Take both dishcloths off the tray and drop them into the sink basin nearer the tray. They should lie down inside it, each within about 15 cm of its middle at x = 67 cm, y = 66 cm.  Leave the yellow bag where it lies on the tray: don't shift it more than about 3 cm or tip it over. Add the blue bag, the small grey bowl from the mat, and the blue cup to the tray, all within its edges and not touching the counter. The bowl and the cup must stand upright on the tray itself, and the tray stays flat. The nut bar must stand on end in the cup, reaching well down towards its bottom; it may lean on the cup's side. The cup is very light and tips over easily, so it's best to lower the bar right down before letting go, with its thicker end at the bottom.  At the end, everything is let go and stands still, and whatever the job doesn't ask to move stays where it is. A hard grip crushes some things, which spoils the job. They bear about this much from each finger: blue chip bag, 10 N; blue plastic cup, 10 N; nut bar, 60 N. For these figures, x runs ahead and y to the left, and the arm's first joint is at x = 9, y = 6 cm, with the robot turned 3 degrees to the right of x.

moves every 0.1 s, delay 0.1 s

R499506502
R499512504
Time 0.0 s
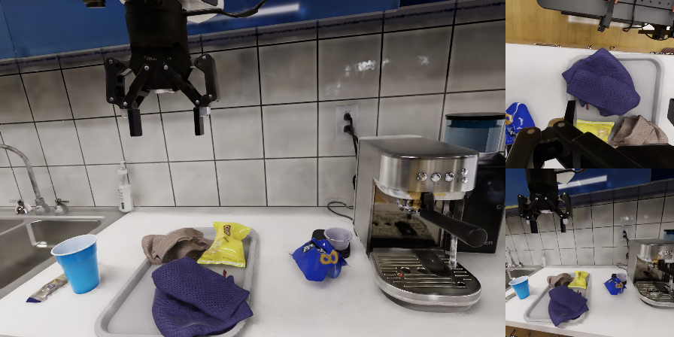C515 R470513338495600494400496507087e415435238

R497530511500501500500
R496545517501502499500
R493565524501503499500
R491577528501505499500
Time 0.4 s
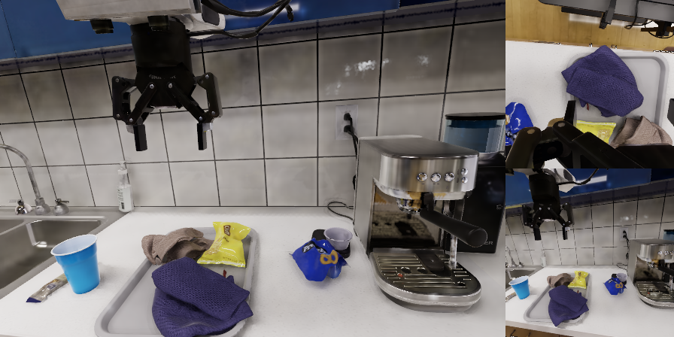C515 R470521341496600494400497507087e416433241

R489585531501505499500
R489588532502506499500
R489588532502506499500
R490587531502506499500
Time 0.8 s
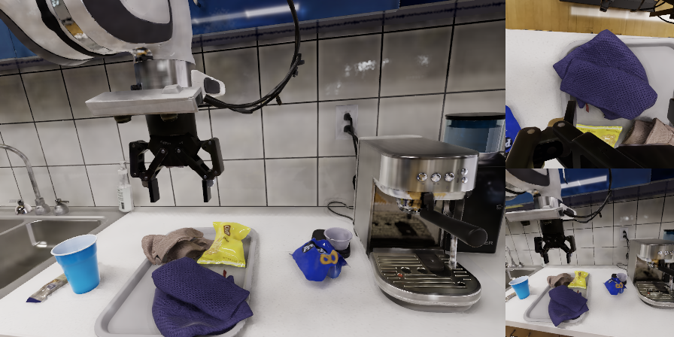C515 R467548351498600497401498511087e421430257

R492579528502506499500
R494572526502506498500
R497554520501505498500
R498539515501504499500
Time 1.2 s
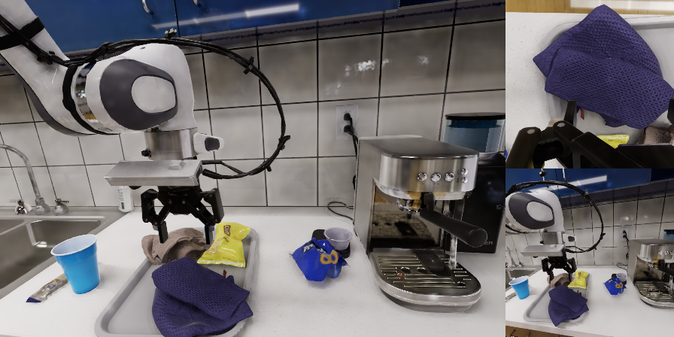C515 R464568358499600499401499514087e426429275

R499521511501503499500
R500508509501503500500
R500500508
R500497507
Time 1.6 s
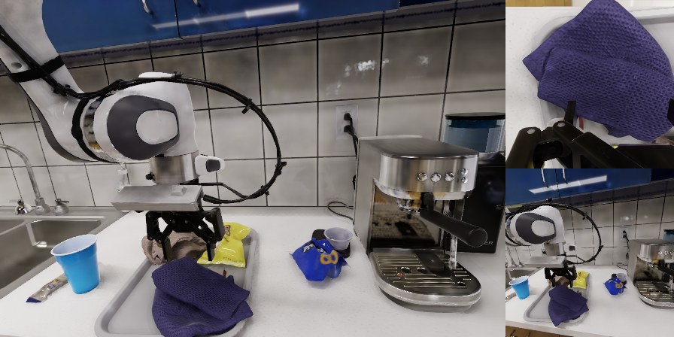C515 R464577360500600499401500515087e428430285

R499497506
R499498505
R499498504
R499499502
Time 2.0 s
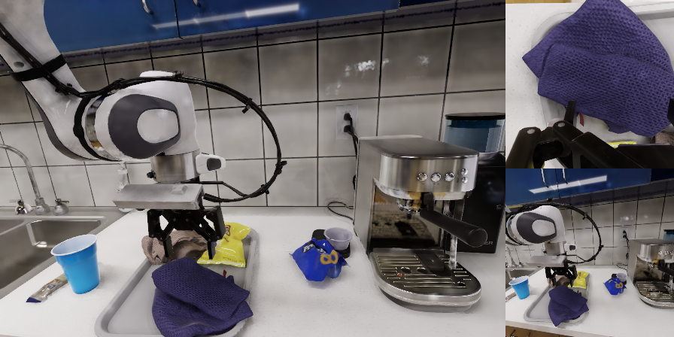C515 R464576361500600500401500517087e428430285

hold
hold
hold
hold
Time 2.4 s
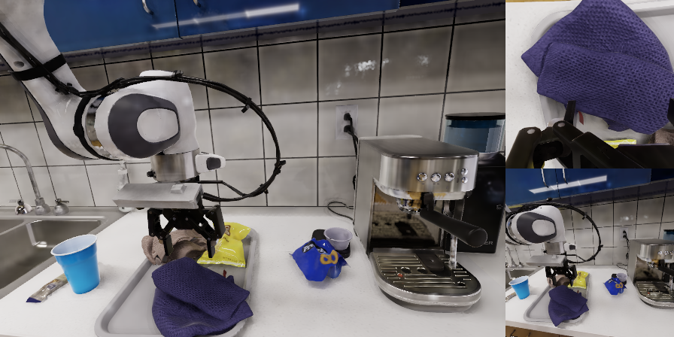C515 R464576361500600500402500517087e428430286

R499507500
R499513501
R499525502
R499533502
R500533502
R501532501499497499500
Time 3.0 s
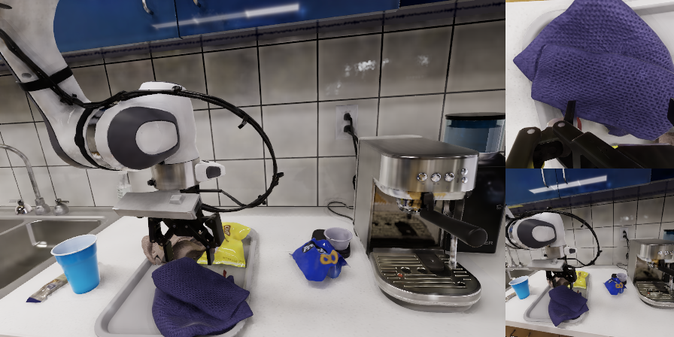C515 R463581362499600500402499520087e428431291

R502527501500496499500
R503523502500496499500
R503519502500496500500
R504514502500497500500
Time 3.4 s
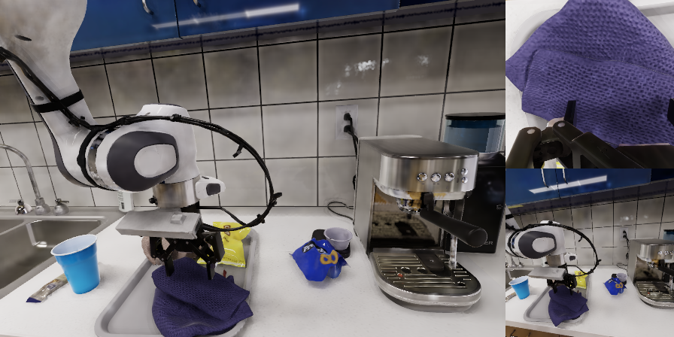C515 R462589361500600499402500519087e429434299

R504512502501497500500
R505511501501497500500
R505511500501497499500
R505513499500497499500
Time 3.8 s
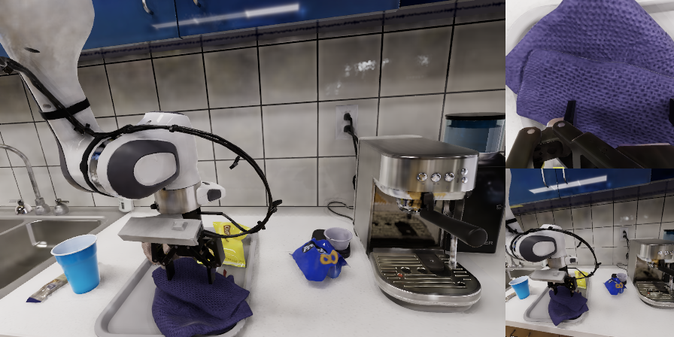C515 R462592362500600500402500519087e429435302

R504514498
R504513497
R504513497
R504512496499497500460
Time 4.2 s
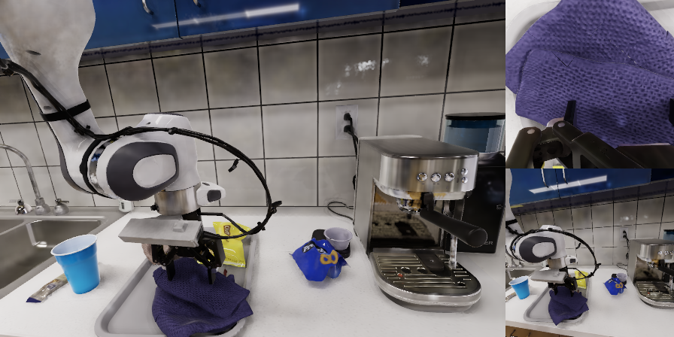C515 R462592363500600500402500519087e429436303

R504512496499497500460
R505512496499497500460
R507513493499498499460
R509513491498498499460
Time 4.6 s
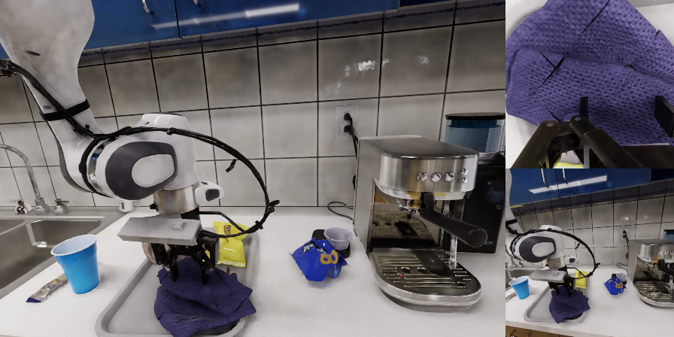C515 R461592364500600501402499518061e429436303

R510513490498498499460
R510513489498498499460
R509514488498498499462
R508516486497498500470
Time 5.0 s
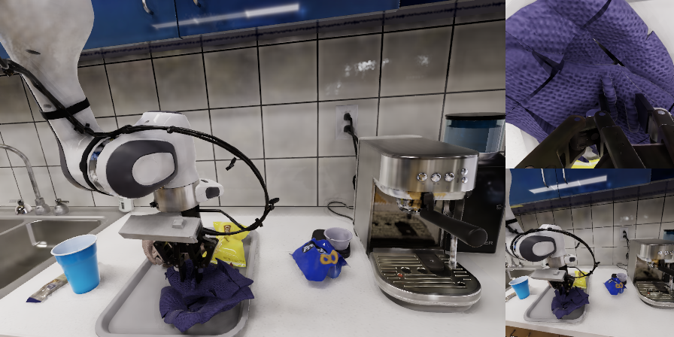C515 R461591366500600503402499518026e429436303

R507519483496498500479
R506521481496498500488
R505521481496498500489
R505521481496497500489
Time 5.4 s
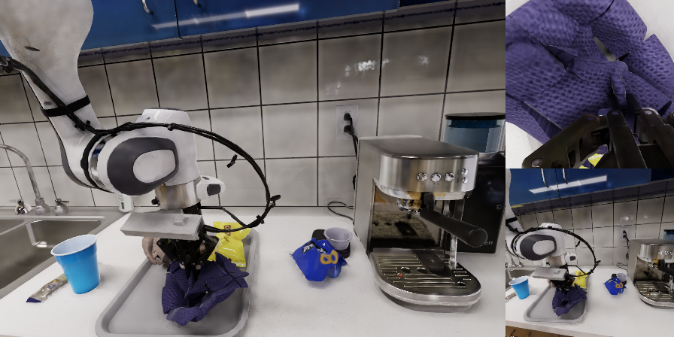C515 R462590367500600504402499519011e429435302

R505521482496497500490
R505521482496497500490
R504521482496498500490
R504521482496498500490
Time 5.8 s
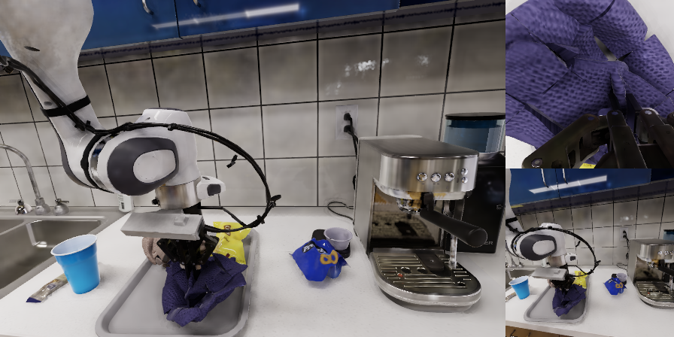C515 R462590367500600504402500519011e429435302

R504521482496498500490
R504521482496498500490
R504521482496498500490
R504521482496498500490
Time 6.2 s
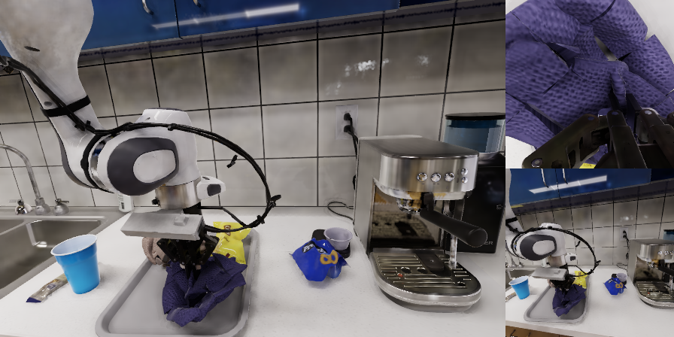C515 R462590367500600504402500519011e429435302

R504521482496498500490
R504521482496498500490
R504521482496498500490
R504521482496498500490
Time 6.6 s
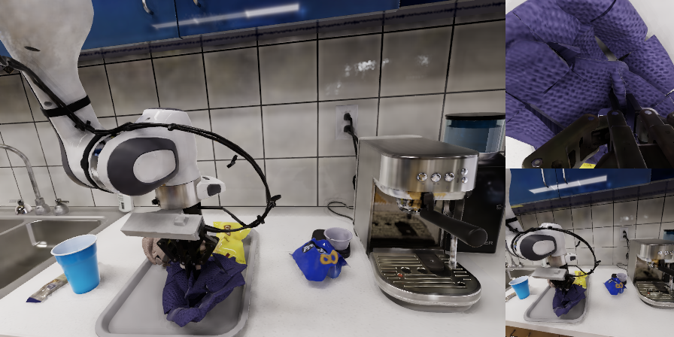C515 R462590367500600504402500519011e429435302

R504521482496498500490
R504521482496498500490
R504521482496498500490
R504521482496498500490
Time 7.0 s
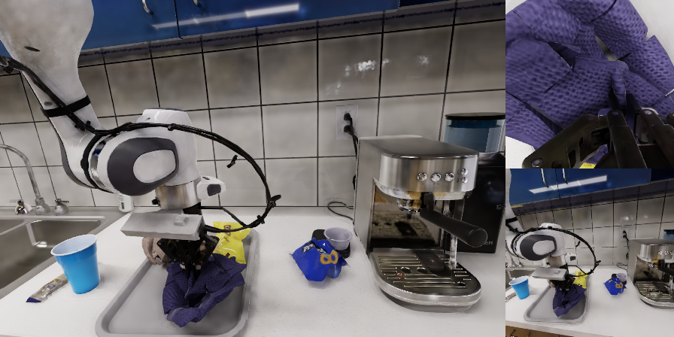C515 R462590367500600504402500519011e429435302

R504514483496498500490
R503508485496498500490
R502490490495498500490
R501473495495498500490
R499452498496498500490
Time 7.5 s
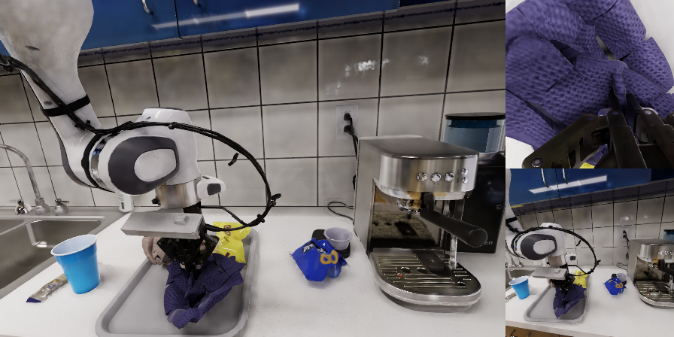C515 R462589366500600502402500518011e429435301

R497434501
R495423499
R494419495
R495434491
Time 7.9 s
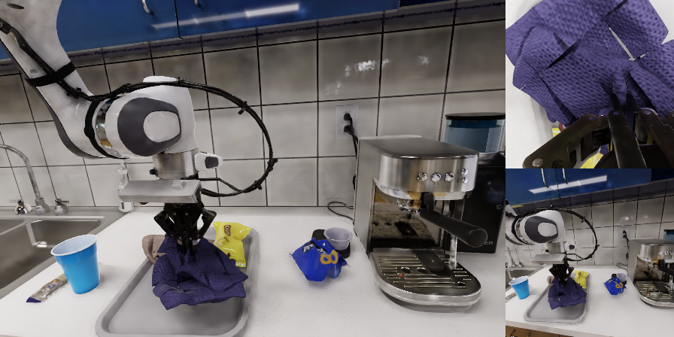C515 R461574369500600500401500517009e427431290

R497450489
R499471489
R500486490
R501494490
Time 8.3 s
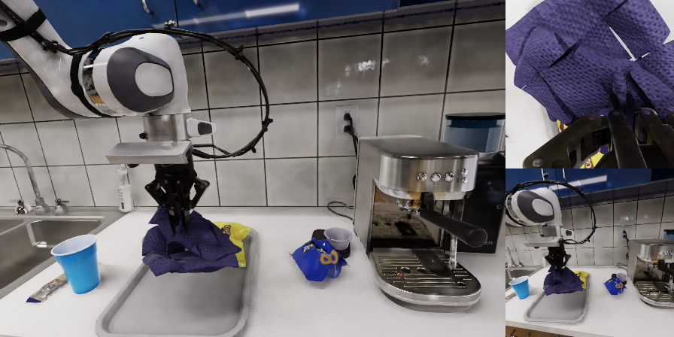C515 R460560369499600501402499517009e425429276

R502498491
R502498491
R502498491
R502497492
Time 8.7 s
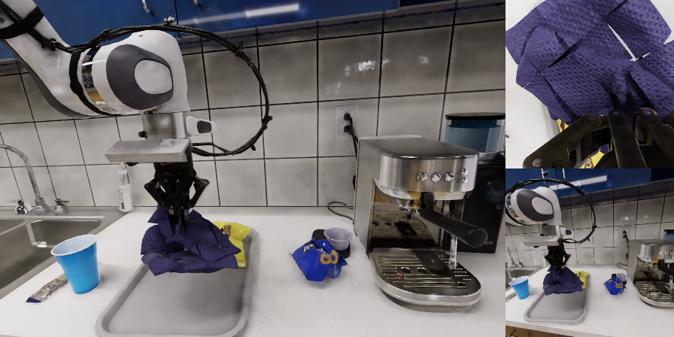C515 R460559368499600500401499517009e425428276

R501497494
R500497496
R500498497
R500499498
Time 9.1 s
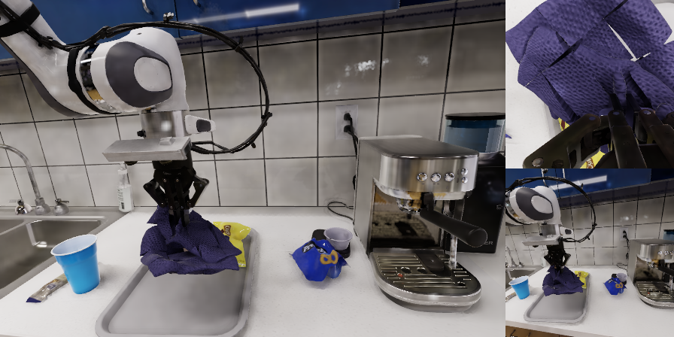C515 R460559367500600499401500516009e425428274

hold
hold
hold
hold
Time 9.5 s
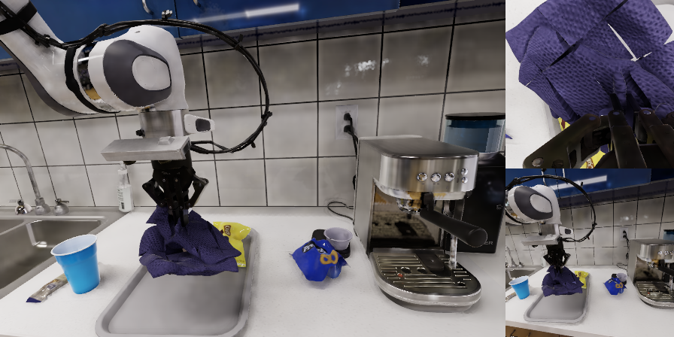C515 R460558366500600500401500516009e425428273

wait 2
R495498504
R490495506501499501491
R475486513502497502491
R461478520504495503491
R443468528505493504491
R431460534506491506491
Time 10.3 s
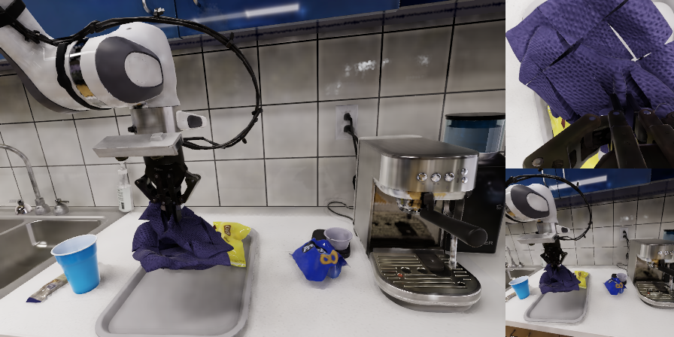C515 R454556369500600502401500512009e424428271

R425456537507491506491
R424454538507490507491
R424456537506490507491
R423458537506490507491
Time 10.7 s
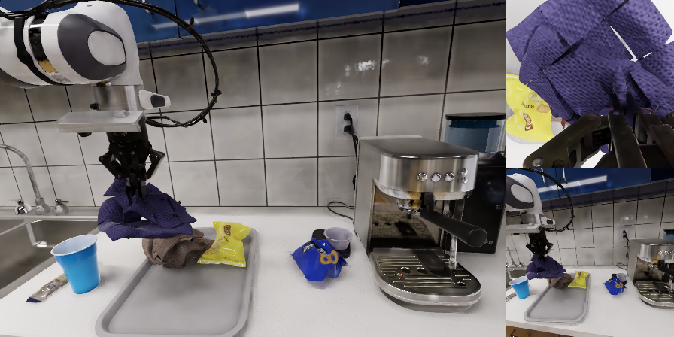C515 R433543380495600509400495501009e422428267

R422464539506490507491
R419469540506490506491
R417479542505490506491
R415487544505490505491
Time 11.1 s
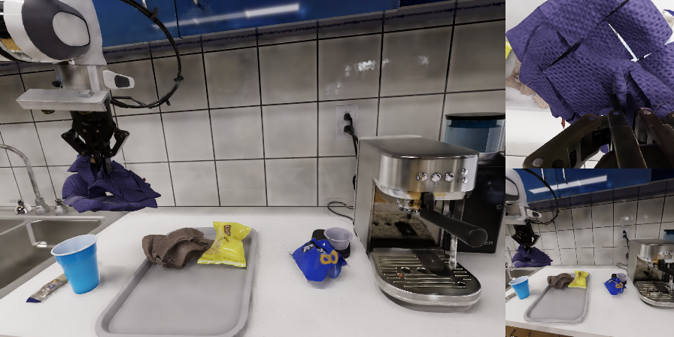C515 R410532389489598516401491489009e421428267

R414501548505491505491
R414511551506491504491
R414523552506492504491
R414532552506492503491
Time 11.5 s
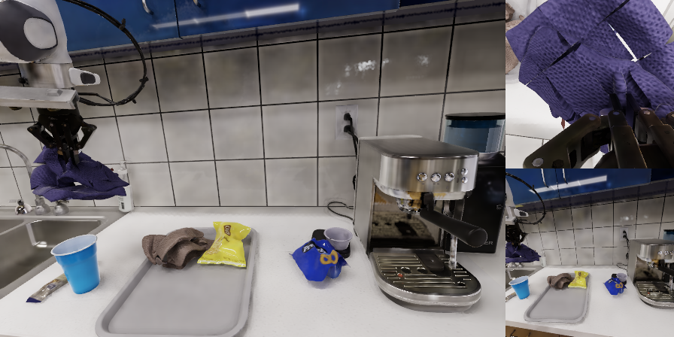C515 R386529399485597521403489478009e418428275

R416540551506493503491
R418546550506493502491
R420551549506493501491
R421553549506493500491
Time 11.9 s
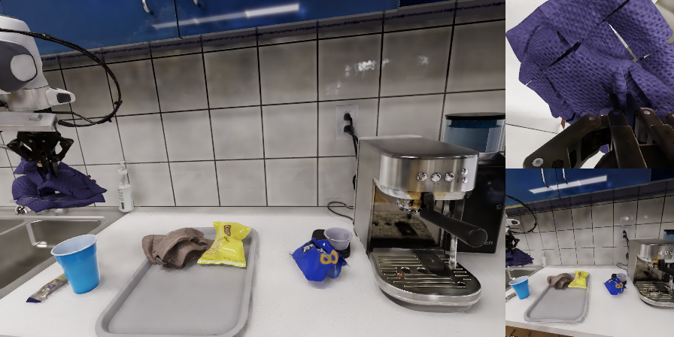C515 R363538409482595526405490469009e411431290

R421554549506494500491
R421555549506494501491
R420556549506494501491
R421557549506494501491
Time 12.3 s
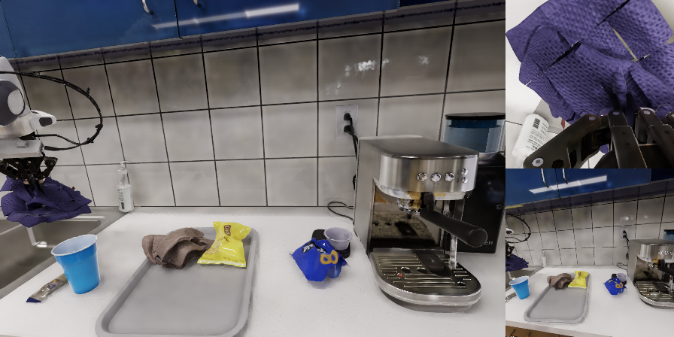C515 R341551419481593530408493462009e402439307

R421557549507494500491
R421558549507494500491
R423561549507494500491
R424563549507494500491
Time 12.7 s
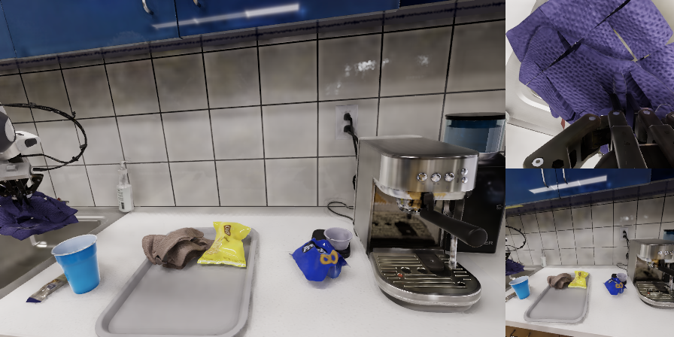C515 R319564429479592534411496455009e390453321

R433568547506495500491
R440572545506497500491
R453574539504498500491
R462574535503499501491
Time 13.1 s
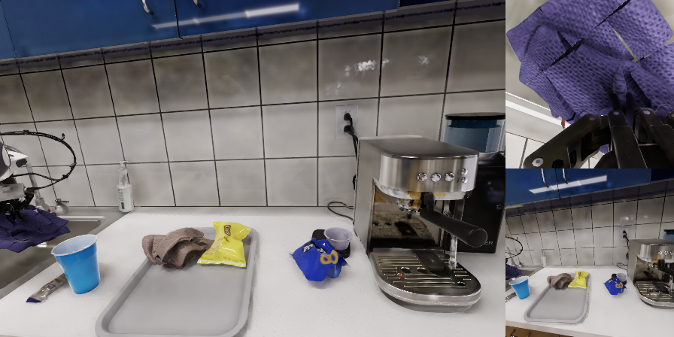C515 R301579438478590537414499450009e378472330

R473561528
R482549523
R489533516501501500540
R493521511501501500540
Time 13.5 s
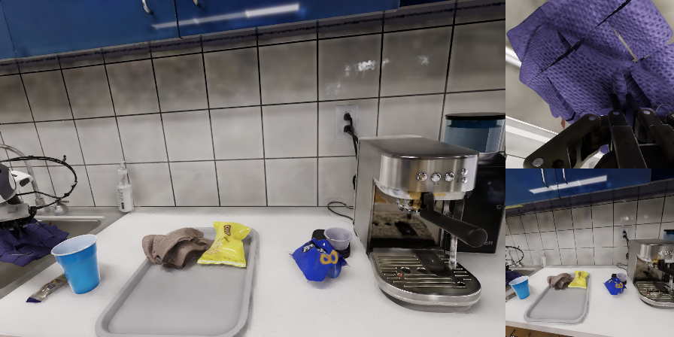C515 R294594444476589539414500449010e373490335

R496514507500501499540
R498513503499501499540
R500514502499501499540
R501516501499501499540
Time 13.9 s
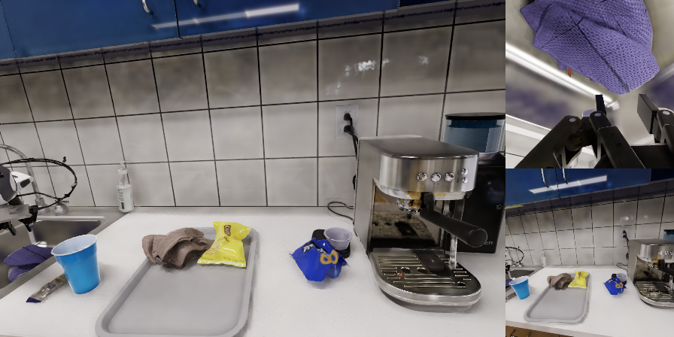C515 R292595446476589540414500449041e372494335

R501516500499501500540
R500512500500500500533
R499506501500500500524
R499500501500500500516
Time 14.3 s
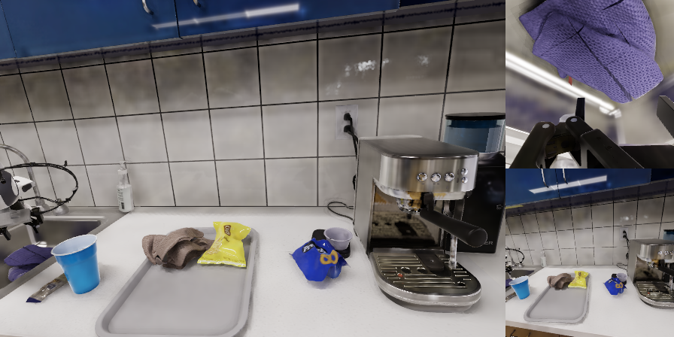C515 R293599446477589539414500449075e372497336

R499496501500500500507
R500496500
R501498499
R502500498
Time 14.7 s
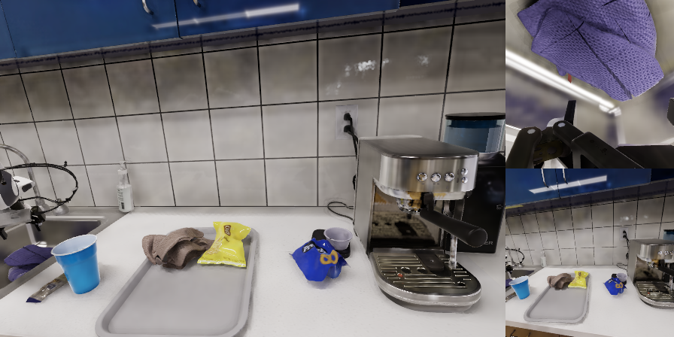C515 R292599447477589540414500449087e371498336

R502500498
R501500498
R501500498
R501499498
R501499498
R501499498
R501499498
R501499498
R501499498
R501499498
R501499498
R501499498
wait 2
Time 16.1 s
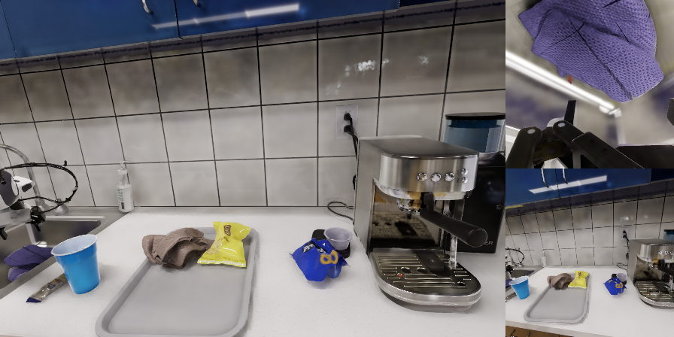C515 R292599447477589539414500449087e371498336

hold
hold
hold
hold
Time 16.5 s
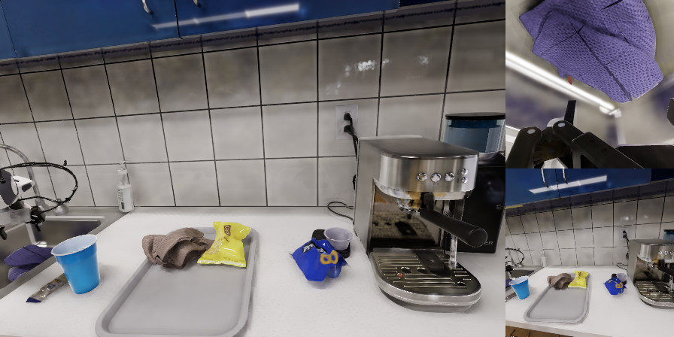C515 R292599446478589539414500449087e372497335

hold
R501494499
R502487497
R508470491
R515454485500502501500
R534446476497506501500
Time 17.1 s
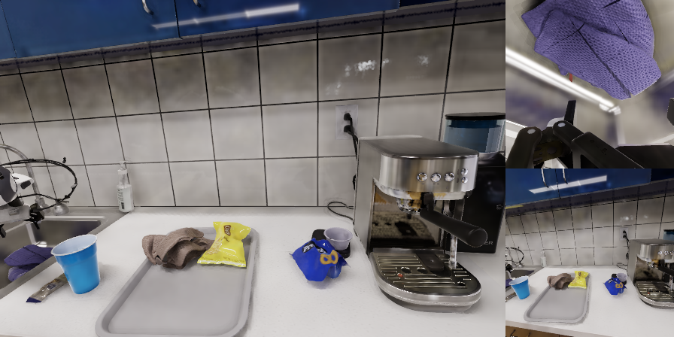C515 R293595446477589539414500449087e372492335

R552444469495509500500
R572458463491514500500
R586471460489518500500
R594484458487520500500
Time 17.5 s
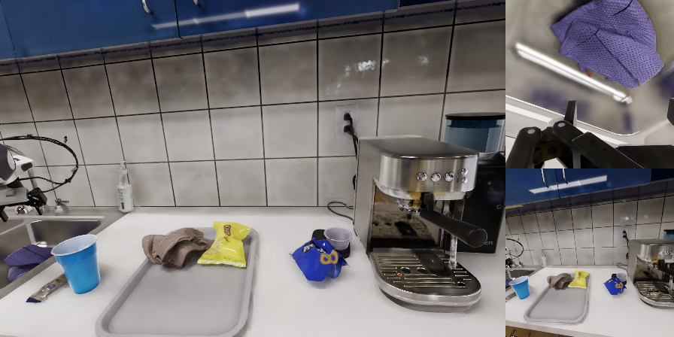C515 R307580441482591537409498459087e378473330

R595491458487520500500
R593492459487520500500
R589491460488521500500
R586489462488521501500
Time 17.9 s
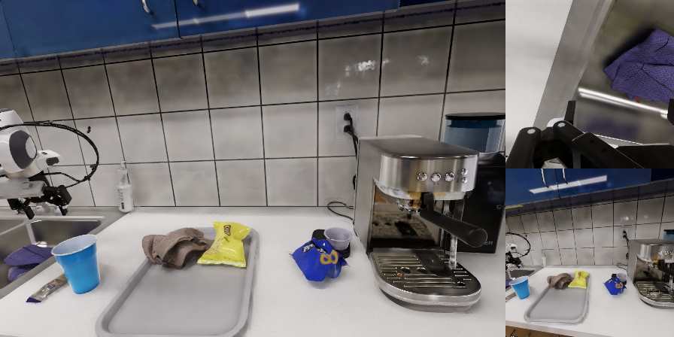C515 R337578431490595529402496480087e388457324

R584488464489520501500
R583488466490520501500
R582487469491520501500
R581487470492520501500
